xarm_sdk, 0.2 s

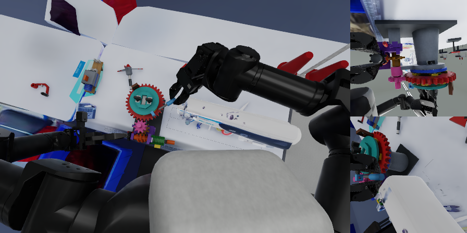R 343 112 215, -35 33 -88, -70 -72 0, 16. L 163 297 94, 34 -94 1, -8 -1 100, 20. Camera 149 58 863, 20 5 -98, 24 -97 0
right.set_servo_cartesian([343.1, 112.3, 214.5, -180.0, 28.8, -44.0])
right.set_gripper_position(144)
left.set_servo_cartesian([162.9, 297.2, 94.3, 89.2, -4.5, 20.2])
left.set_gripper_position(182)

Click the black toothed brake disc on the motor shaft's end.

right.set_servo_cartesian([343.3, 112.4, 214.5, -180.0, 28.8, -44.1])
right.set_gripper_position(0)
left.set_servo_cartesian([163.1, 291.2, 94.3, 89.0, -4.4, 20.1])
left.set_gripper_position(56)
